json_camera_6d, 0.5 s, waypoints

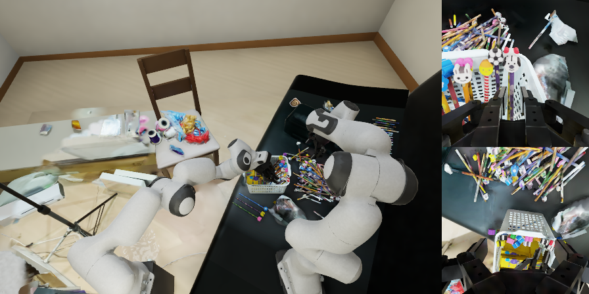R 457 16 1258, -22 56 80, 9 83 -56, 85. L 299 175 1349, 73 60 32, -32 73 -61, 18. Camera 1369, -3 -56 -83
{"right": {"position": [0.457, 0.016, 1.258], "rotation": [0.972, 0.048, 0.229, 0.090, 0.827, -0.555], "gripper": 0.085}, "left": {"position": [0.299, 0.175, 1.349], "rotation": [0.597, -0.341, -0.726, -0.323, 0.727, -0.606], "gripper": 0.018}}

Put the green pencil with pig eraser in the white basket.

{"right": {"position": [0.457, 0.016, 1.258], "rotation": [0.974, 0.049, 0.223, 0.086, 0.825, -0.558], "gripper": 0.085}, "left": {"position": [0.268, 0.156, 1.303], "rotation": [0.668, -0.251, -0.700, -0.338, 0.736, -0.586], "gripper": 0.018}}
